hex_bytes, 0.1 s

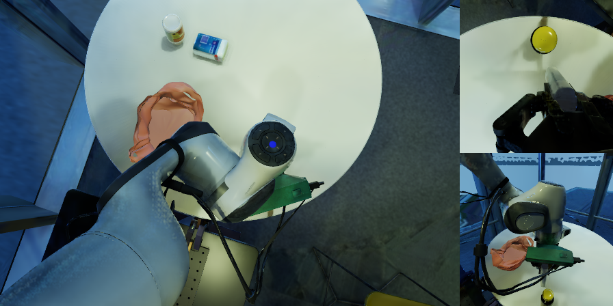R 61 791 77, 0 100 -1, -96 -1 -28, 32. Camera 921, 0 99 14, 100 0 0

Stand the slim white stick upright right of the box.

7CD7EF8078037FF7DADC7
